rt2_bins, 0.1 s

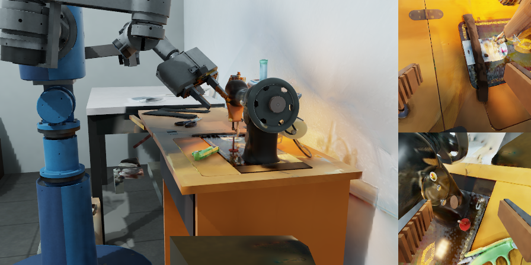R 411 -315 155, 53 -59 -61, -85 -41 -34, 53. L 454 13 141, 58 -26 -77, -20 -96 17, 67. Camera 149 -1224 269, 23 95 -21, 97 -24 0

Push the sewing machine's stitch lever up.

0 126 129 129 128 128 127 0 128 128 128 128 128 128 0
